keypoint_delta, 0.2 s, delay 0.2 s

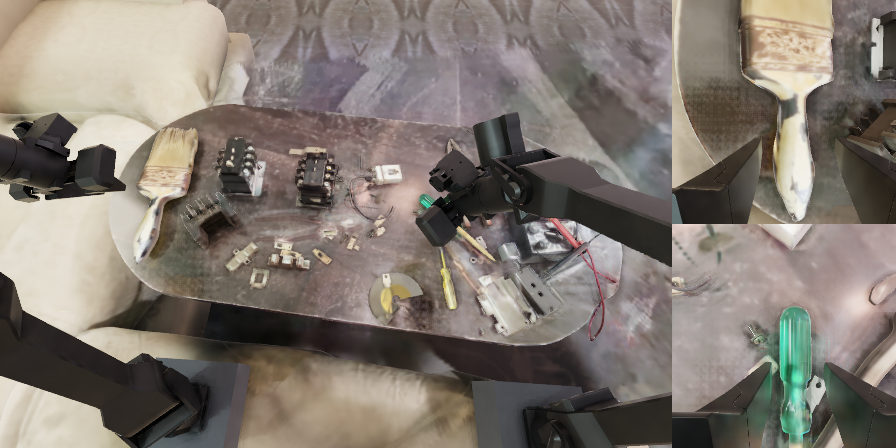R 203 551 306, -24 90 37, 75 -7 65, 32. L -392 479 300, 31 92 25, 95 -31 -4, 45. Camera 590, 0 90 44, 100 0 0

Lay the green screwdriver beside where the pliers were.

R498510505496500496503499502 L500500500496501500505499499
